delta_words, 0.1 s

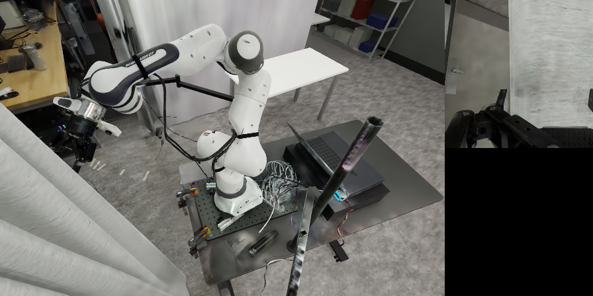R -483 535 399, -35 56 -75, 90 0 -43, 88. Camera 957, 0 74 67, 100 0 0

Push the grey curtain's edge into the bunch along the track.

R left 16 down 4 near 10 tipaway 1 cw 2
